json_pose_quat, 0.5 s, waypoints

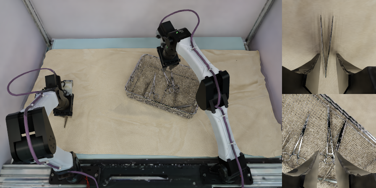R 476 -87 98, 33 10 -94, 28 -96 0, 26. L 267 380 20, 33 8 -94, 1 -100 -8, 25. Camera -174 27 934, 52 1 -86, 0 -100 -1
{"right": {"position": [0.476, -0.087, 0.098], "rotation": [0.026, -0.974, -0.141, -0.173], "gripper": 0.026}, "left": {"position": [0.267, 0.380, 0.020], "rotation": [0.039, -0.985, 0.001, -0.166], "gripper": 0.025}}

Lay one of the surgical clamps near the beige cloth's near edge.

{"right": {"position": [0.475, -0.086, 0.104], "rotation": [0.029, -0.974, -0.142, -0.177], "gripper": 0.027}, "left": {"position": [0.275, 0.382, 0.092], "rotation": [0.043, -0.982, 0.002, -0.182], "gripper": 0.026}}
